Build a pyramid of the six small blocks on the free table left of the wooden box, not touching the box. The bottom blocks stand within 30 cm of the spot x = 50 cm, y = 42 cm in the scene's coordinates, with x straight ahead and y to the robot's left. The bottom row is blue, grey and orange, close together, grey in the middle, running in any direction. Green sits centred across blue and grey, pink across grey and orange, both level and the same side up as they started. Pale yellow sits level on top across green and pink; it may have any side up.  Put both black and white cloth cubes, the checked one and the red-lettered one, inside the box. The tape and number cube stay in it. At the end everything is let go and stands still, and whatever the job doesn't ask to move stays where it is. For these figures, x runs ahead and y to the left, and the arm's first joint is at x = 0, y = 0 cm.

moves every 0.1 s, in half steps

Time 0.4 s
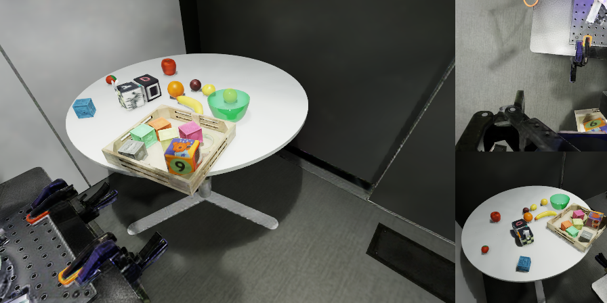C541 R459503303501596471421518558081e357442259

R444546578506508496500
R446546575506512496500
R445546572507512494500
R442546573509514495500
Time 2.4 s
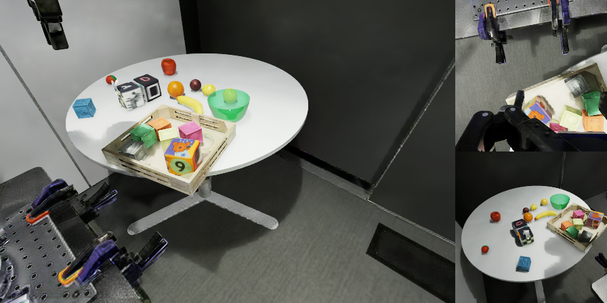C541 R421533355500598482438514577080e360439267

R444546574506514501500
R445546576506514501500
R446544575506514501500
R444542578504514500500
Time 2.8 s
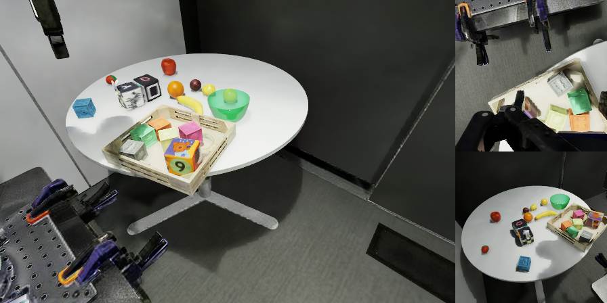C541 R414540365499599484442513581080e363437272

R443542580504514500500
R443538580504514500500
R442538584506514502500
R442538584506514502500
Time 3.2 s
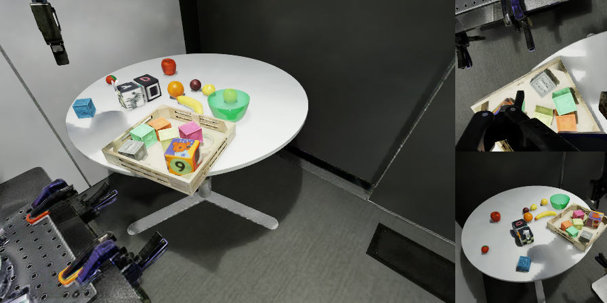C541 R406546375500599486446512584080e367436279

R444538584506514502500
R442540584506514502500
R441540586506516502500
R442540584506514502500
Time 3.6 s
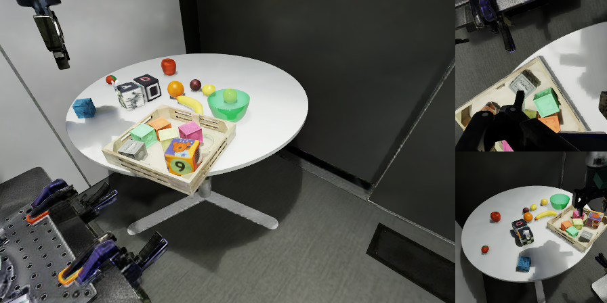C541 R399552386500599489451509587080e371435287

R442540584504514502500
R444540584504514502500
R447540582503514499500
R448542584503514499500
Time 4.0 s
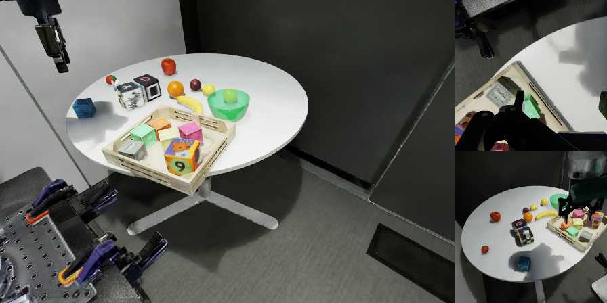C541 R390558396499600491456507590080e376436296

R448544584503512499500
R448542584504512500500
R448544584504512500500
R448544584504514500500
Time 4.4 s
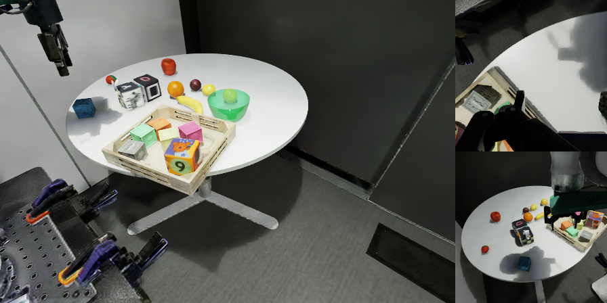C541 R383564407499600494461505592080e383438307

R449544582504512500500
R446546583504512500500
R445546585504514500500
R448546584503514499500
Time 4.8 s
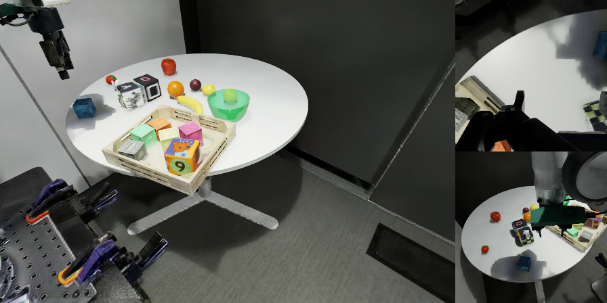C541 R375571417499600496466504594080e387443317

R450548585503514499500
R452550586504514500500
R454550585505514498500
R454554585505512498500
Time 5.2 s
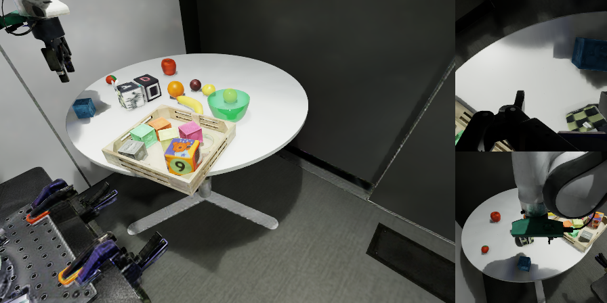C541 R368577427499600498471502596080e390449328

R455554583503512497500
R459550578503512497500
R470538563503510497500
R479536554503508497500
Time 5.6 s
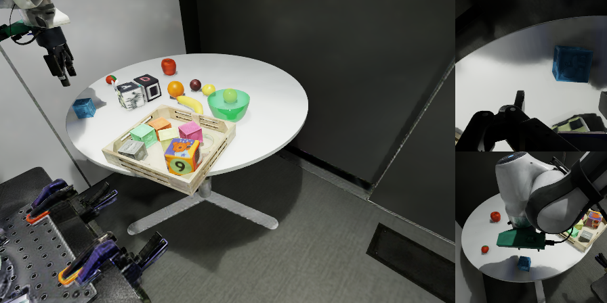C541 R361585435499600498475501597080e390456338

R486532546503508497500
R489530541503506497500
R490526537503506497500
R490522533503504497500
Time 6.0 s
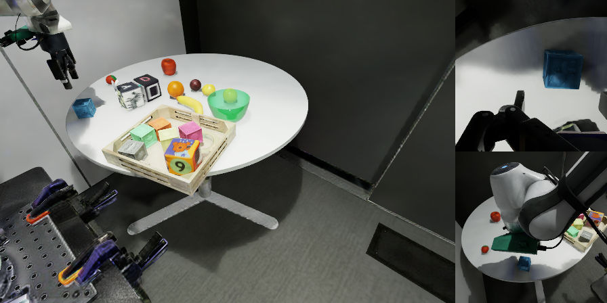C541 R359589439498600499477501597080e389461342

R494518530503504497500
R495516526503504497500
R495514526504504495500
R496514524504504495500
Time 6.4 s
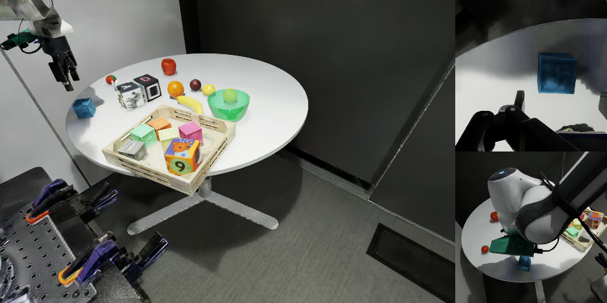C541 R358591441498600499477500597080e389463344

R497512523502504494500
R498508519
R502504516
R503502512
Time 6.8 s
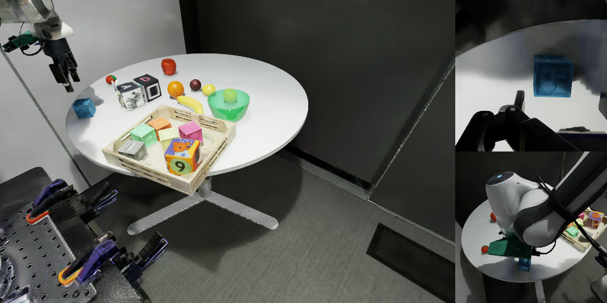C541 R357593443499600500478500598080e388465346

R504500511
R503498508
R503498503
R502500501
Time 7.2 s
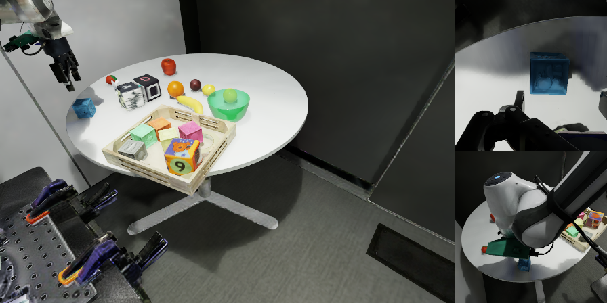C541 R357593444500600501479499598080e387465346

hold
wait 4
R500520496
R500542496
R498564495
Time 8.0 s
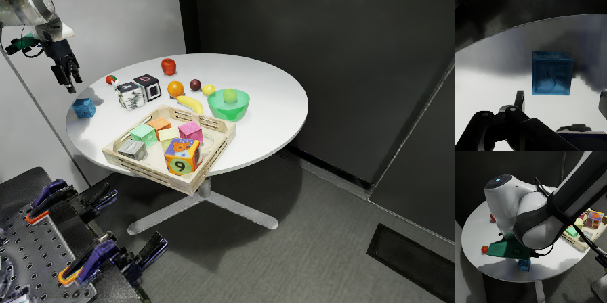C541 R358596443501600499479501598080e387467347

R496572498
R493558506
R492550509505500504500
R493540512505500504500
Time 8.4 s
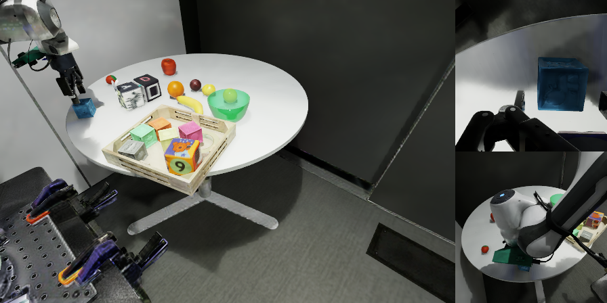C541 R357605442501600498479502598080e387471350

R493534510506500502500
R495530511506500502500
R493522510506500502500
R494518508506500502500
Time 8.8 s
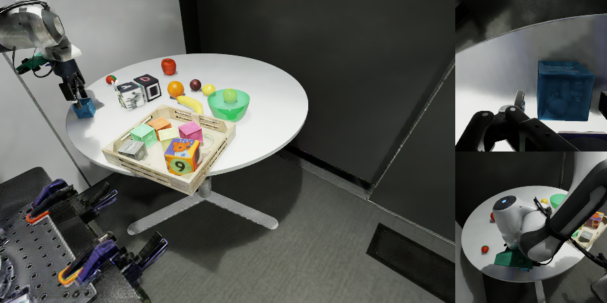C541 R357609442501600498479502598080e387473352

R495516507506500502500
R496518505506500502500
R497520503506500502500
R497520501
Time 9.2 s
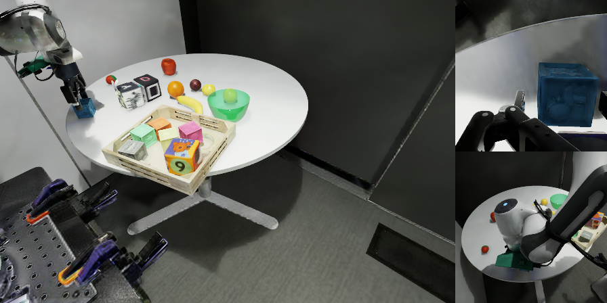C541 R357612442501600498478502598080e386475353

R497514503
R497508503
R496504505
R496500505
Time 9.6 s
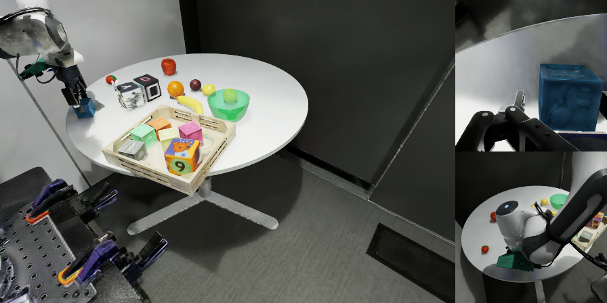C541 R357613441501600498478502598080e386475353

R496500505
R496500505
hold
hold
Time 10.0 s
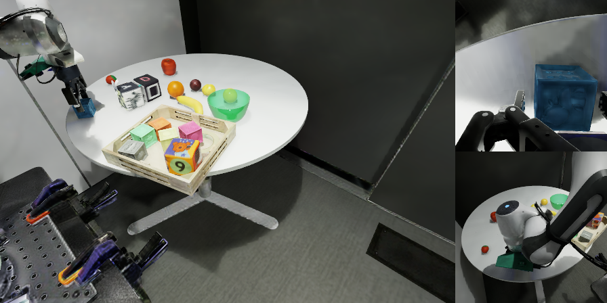C541 R357613443500600500479500598080e386475353

R500502496
R501500494
R501500494
R502498496
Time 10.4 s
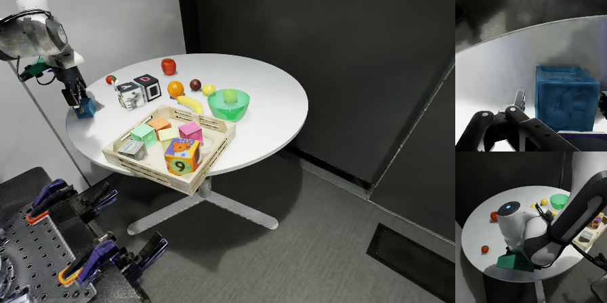C541 R357613442500600501479499598080e386475353

R502496496
R501496498
R501496498
R501496498
R501496498
R501496498
R501496498
R501496498
R501496498
hold
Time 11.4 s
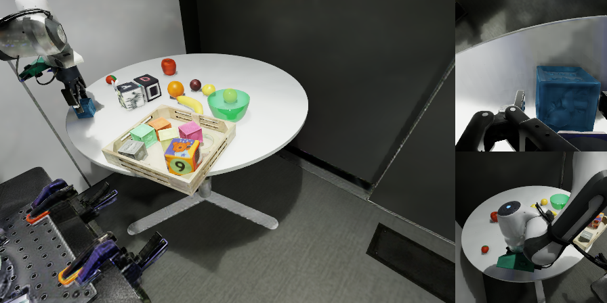C541 R357613442500600501478499598080e386475353

hold
hold
hold
hold
R502502501500500500460
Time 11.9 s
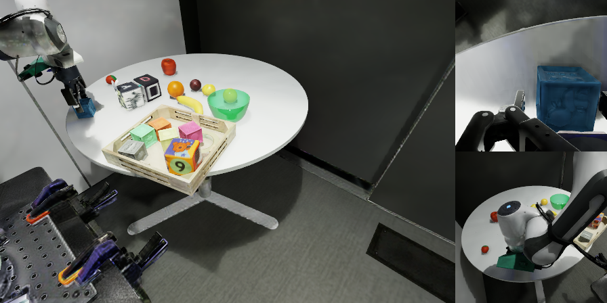C541 R357613442500600501478499598078e386475353

R502502501500500500460
R502500501500500500460
R500500500500500500460
R499500502500500500460
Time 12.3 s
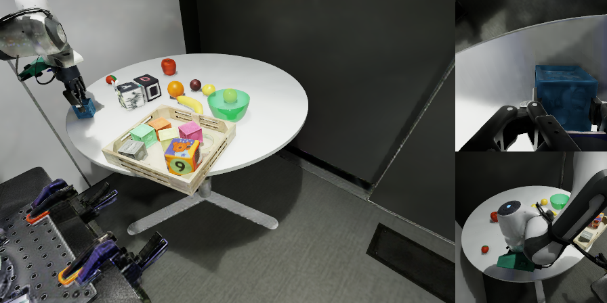C541 R357613442500600501479499598048e386475353

R500502500500500500460
R500500500500500500460
R500496500500500500460
R505476493500490500490
R509454489500478500490
